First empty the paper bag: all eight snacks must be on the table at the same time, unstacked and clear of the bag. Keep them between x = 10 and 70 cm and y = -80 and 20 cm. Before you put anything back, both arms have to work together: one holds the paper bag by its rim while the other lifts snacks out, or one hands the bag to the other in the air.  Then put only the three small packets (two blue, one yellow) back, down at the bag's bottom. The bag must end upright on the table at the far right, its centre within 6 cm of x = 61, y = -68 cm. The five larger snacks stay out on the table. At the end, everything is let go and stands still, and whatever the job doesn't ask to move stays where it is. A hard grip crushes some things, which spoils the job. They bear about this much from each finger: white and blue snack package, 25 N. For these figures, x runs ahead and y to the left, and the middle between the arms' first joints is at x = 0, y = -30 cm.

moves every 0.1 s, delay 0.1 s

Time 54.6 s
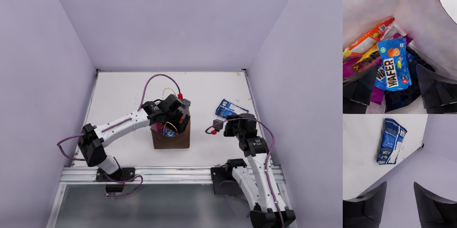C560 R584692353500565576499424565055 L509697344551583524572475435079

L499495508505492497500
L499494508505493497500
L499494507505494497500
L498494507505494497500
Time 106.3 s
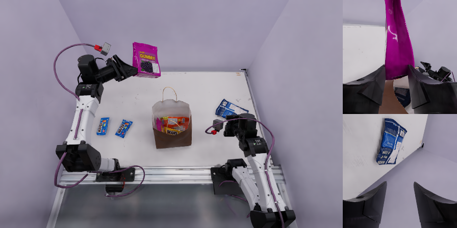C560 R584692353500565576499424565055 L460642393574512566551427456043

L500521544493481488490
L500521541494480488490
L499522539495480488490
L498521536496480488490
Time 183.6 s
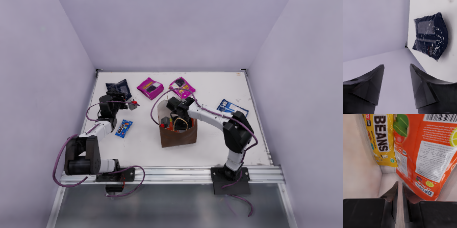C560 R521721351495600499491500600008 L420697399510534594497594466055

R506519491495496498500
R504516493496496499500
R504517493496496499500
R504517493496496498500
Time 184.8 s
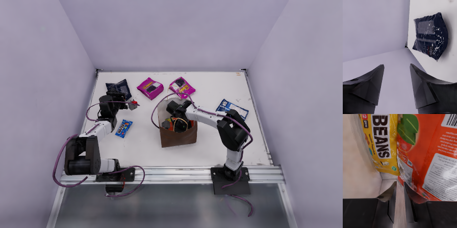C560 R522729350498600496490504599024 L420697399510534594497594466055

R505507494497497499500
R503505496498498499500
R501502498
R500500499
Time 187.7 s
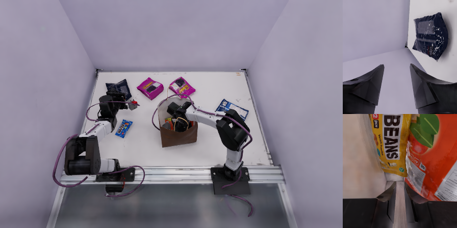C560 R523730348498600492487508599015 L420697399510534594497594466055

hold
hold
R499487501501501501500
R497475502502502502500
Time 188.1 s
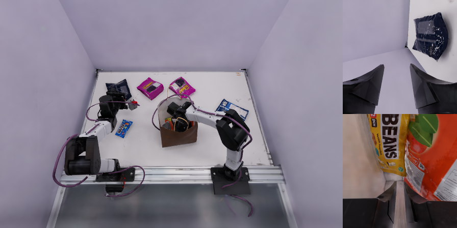C560 R523731349499600493487507599014 L420697399510534594497594466055

R495462505505503505531
R492451508509503507530
R490444512514505511523
R489439514518506513500
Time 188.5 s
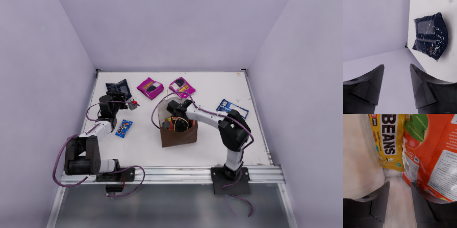C560 R522725350497600496487504599044 L420697399510534594497594466055

R491452511514506511500
R494467507510505507500
R495481503505503504500
R496488501503503503500
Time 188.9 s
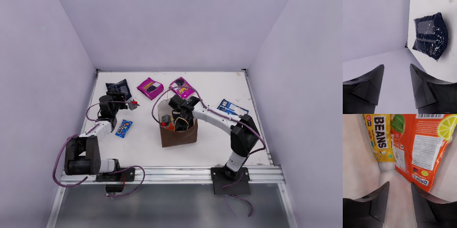C560 R521714353489599507490492599044 L420697399510534594497594466055

R495488500502502503500
R495488500502502503500
R495488500502502503500
R496490500502501503500
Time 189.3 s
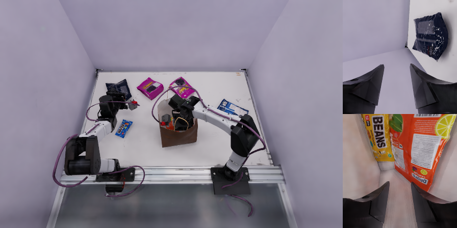C560 R520714353489599508492491599044 L420697399510534594497594466055

R497493499
R498495498
R499498499
hold
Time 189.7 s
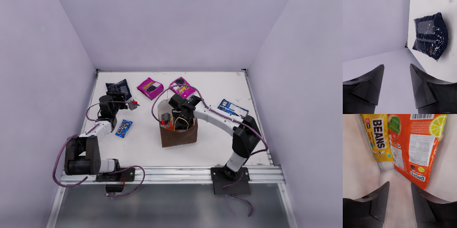C560 R520711353487599510493489599044 L420697399510534594497594466055

hold
hold
R498500507505501503522
R495500513511502505522
R494500517515503507517
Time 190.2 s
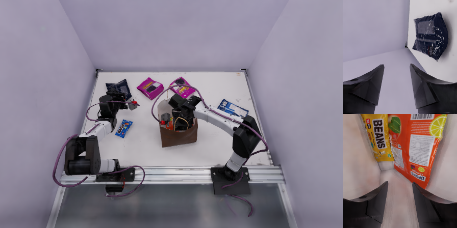C560 R519711354486598511493488599057 L420697399510534594497594466055

R494503518516503508500
R494505517514503507500
R493507517512502506500
R493509515510502505500
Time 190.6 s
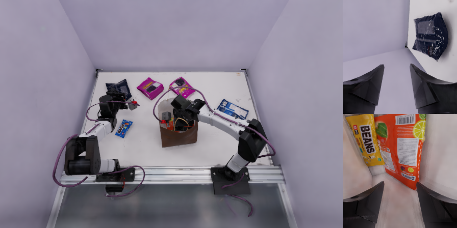C560 R518710357480595524496475597067 L420697399510534594497594466055

R494510514509502504500
R495510513508502504500
R495509512508502504500
R496507509506501503500
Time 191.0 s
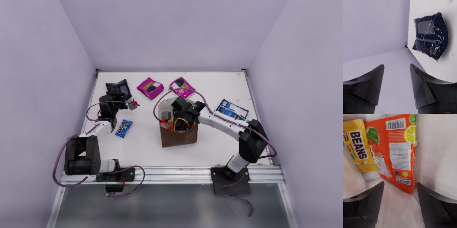C560 R517712360477592530498468595067 L420697399510534594497594466055

R497505507505501502500
R498504505503501501500
R499504503
R500505502
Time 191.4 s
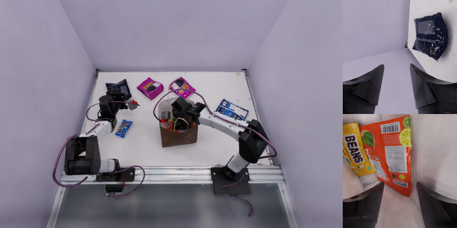C560 R516712362475591534499465594067 L420697399510534594497594466055

R500505502
R500505502
R501504501
R500502501
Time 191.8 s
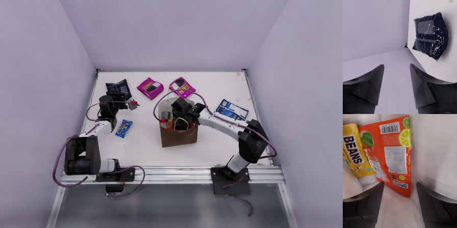C560 R516713362475591535500464593067 L420697399510534594497594466055

hold
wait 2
R501505499
R501510499
R501513499499499500500
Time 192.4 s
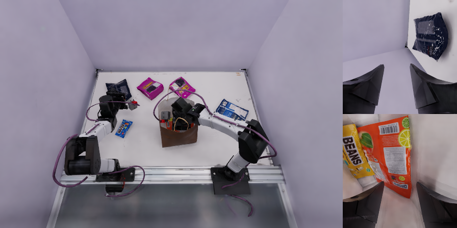C560 R516714362475590535500464593067 L420697399510534594497594466055

R500512499
R499510500
R498510500498499500500
R498511500
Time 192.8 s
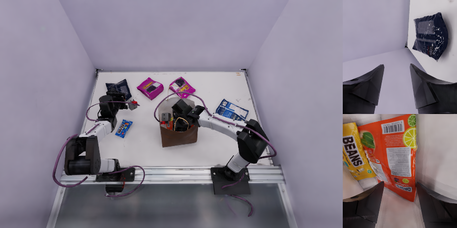C560 R517716362475590535500464593067 L420697399510534594497594466055

R499512500
R499512499497499500500
R499512499497499499500
R500510499497499499500
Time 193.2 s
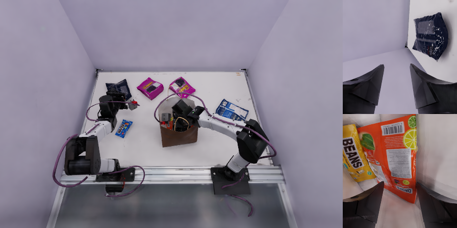C560 R516717362475590536500463593067 L420697399510534594497594466055

R500510499497499499500
R500510499497499499500
R500510498496499499500
R501510498497499499500
R502508499497499499500
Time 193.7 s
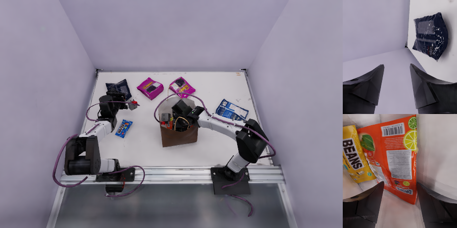C560 R516718362475590536500463593067 L420697399510534594497594466055

R501506498
R501506498
R501505498
R501504498
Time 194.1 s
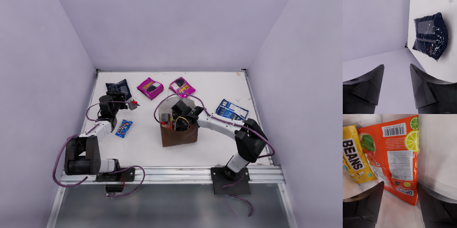C560 R516719362475590535500464593067 L420697399510534594497594466055

R501504498
R501503498
R501503498
R501502498
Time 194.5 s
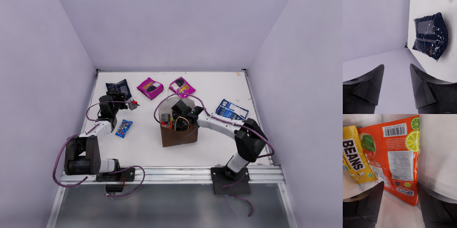C560 R516719362475590534500464593067 L420697399510534594497594466055

R501502498
R501502498
R501502498
R501501498
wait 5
R501500495497500498500
R502498492494499497500
R503496488490498496500
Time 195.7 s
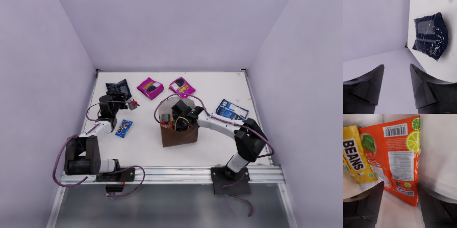C560 R516719362475591533499465594067 L420697399510534594497594466055

R503493485487497496500
R503491482485497496500
R504488480485496497500
R503482482487496497486
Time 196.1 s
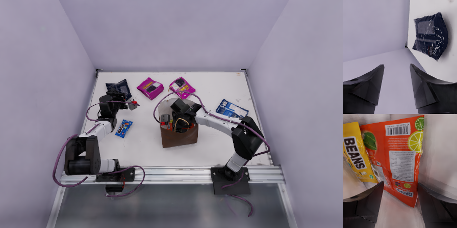C560 R517721358478595522496477597067 L420697399510534594497594466055

R502477487489496498486
R501473491490496498490
R501473492490496497500
R500476496494497498500
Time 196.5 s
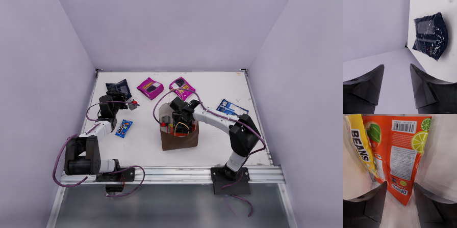C560 R518720353482598505493494600054 L420697399510534594497594466055

R500479499498497499500
R500482501
R498482504504498501500
R497482507505499502500
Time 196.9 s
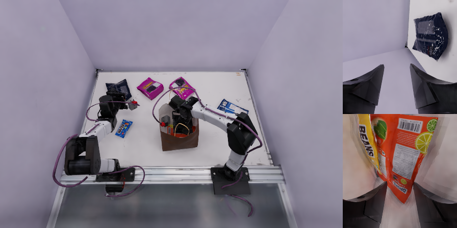C560 R519719350485599497492502600054 L420697399510534594497594466055

R496482508505499502500
R496483508505499502500
R497486508505499502500
R499491506505499501500
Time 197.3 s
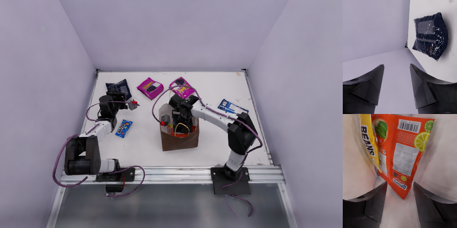C560 R518716351484599497491501600054 L420697399510534594497594466055

R501494504504500501500
R500495504504500501500
R500495504503500501500
R500498503
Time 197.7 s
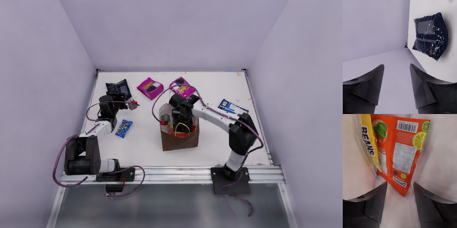C560 R518715351484599499491499600054 L420697399510534594497594466055

hold
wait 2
R503504500507501500500
R505506500512502499500
R506506500512502499500
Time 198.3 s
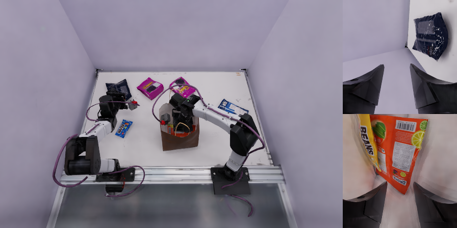C560 R519714352483599503491496599054 L420697399510534594497594466055

R503505499511502500520
R499508500510503501520
R501513499509503500515
R502513499509504500500
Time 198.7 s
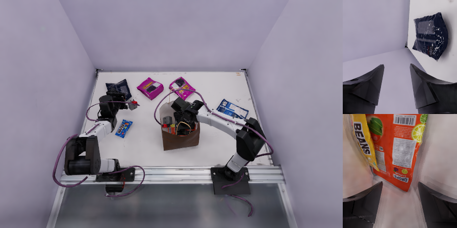C560 R521715352484598514490485598073 L420697399510534594497594466055

R499510500507503500500
R497506500504503501500
R496504499502503501500
R497505497
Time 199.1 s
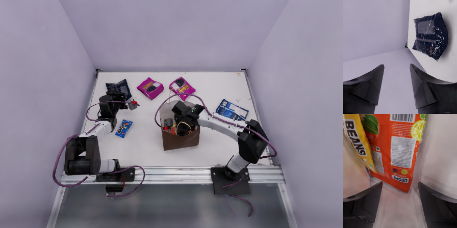C560 R522717353484597520491478597073 L420697399510534594497594466055

R498505496
R498505495
R499505495
R500504496
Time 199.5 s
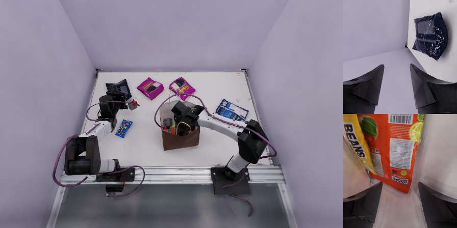C560 R521717353484596521492477597073 L420697399510534594497594466055

R501503498
hold
hold
hold
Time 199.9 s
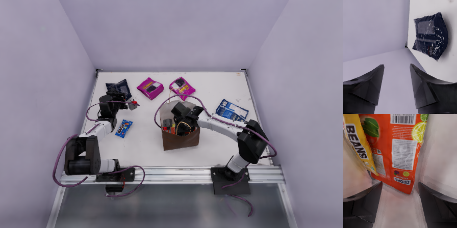C560 R521718352484596521494478597073 L420697399510534594497594466055

R500502504504501501500
R499505507509503502500
R499504507508503502500
R497500506507502503500
R496499506504501503500
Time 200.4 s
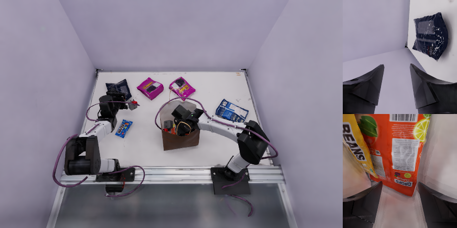C560 R522721352485596525495474596073 L420697399510534594497594466055

R497504503
R499507500500500501500
R499509500
R499507500499500500500
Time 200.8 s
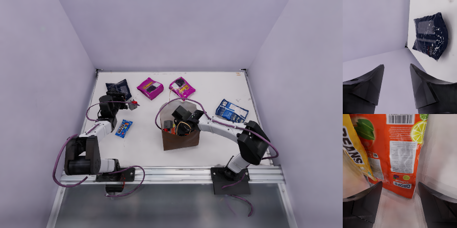C560 R522722353484595527496472596073 L420697399510534594497594466055

R499509499
R499510498498499499500
R500512498
R499510498
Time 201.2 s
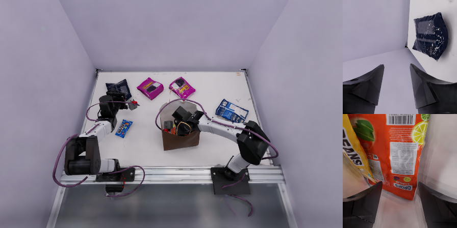C560 R522723353483595528496471596073 L420697399510534594497594466055

R499509498
R499508498
R499508498497499499500
R499508498497499499500
R500507498
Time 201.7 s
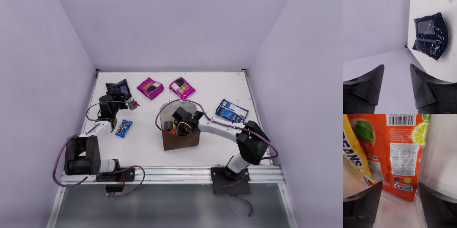C560 R522724353483595528496471596073 L420697399510534594497594466055

R500505499
hold
hold
hold
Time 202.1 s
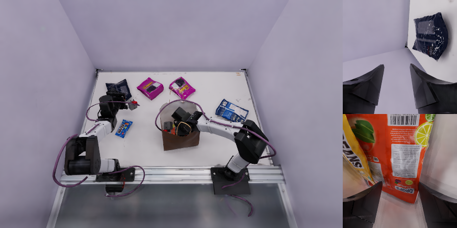C560 R522725352484595527496472596073 L420697399510534594497594466055

R500499497497499500495
R501498496495499500495
R502495494493499499500
R503492494491499498500
R502489495490498498495
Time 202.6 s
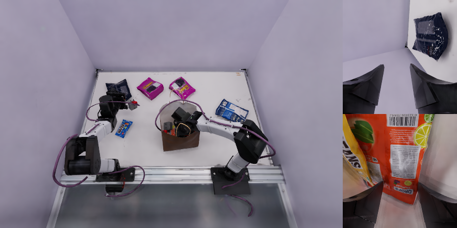C560 R521725351484596523495476597069 L420697399510534594497594466055

R503487495490498498495
R504487495491498499500
R504486494491498499500
R504488496493499499500
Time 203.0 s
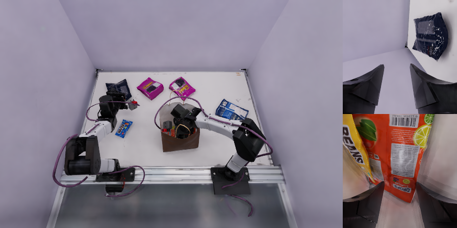C560 R521723350484598515494484598065 L420697399510534594497594466055

R503491498496499499500
R503493499
R503494500
R503494501
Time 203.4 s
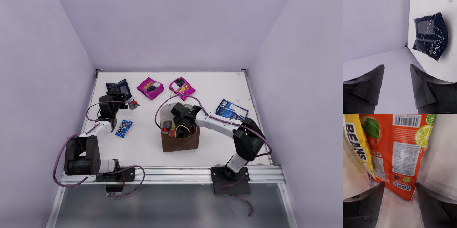C560 R521722349484598511493487599065 L420697399510534594497594466055

R503494501
R502494501
R502495502
R501496502
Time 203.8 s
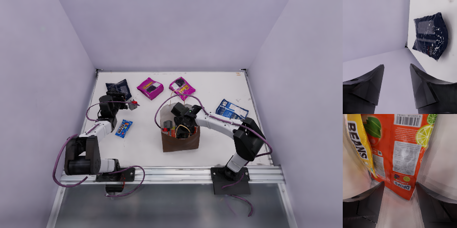C560 R522722349485598510492489599065 L420697399510534594497594466055

R500498502
R500499502
R500499502
R499499502
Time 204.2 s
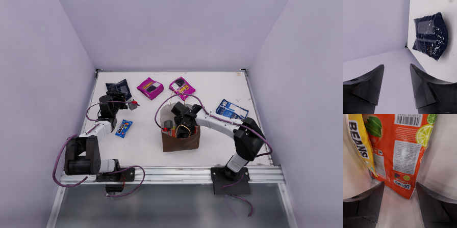C560 R522721349485598509492489599065 L420697399510534594497594466055

R499499502
R499499502
R500499502
R500499502
hold
R501497499503502500500 L510498500497499493482
R501495497505503501500 L521496500494498486482
R501493495507504501500 L530493499491496479487
R501492494509505502500 L537487498491495476500
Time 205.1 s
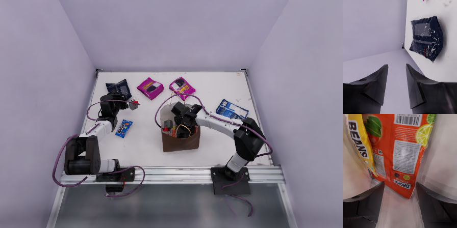C560 R522721349485598511493488599065 L422698399511537592502593463038

R501495493507504501500 L536484493490492474500
R500499493504503501500 L534485488488490474500
R500503494 L533486483487489473500
R500504494 L533486480486488474500
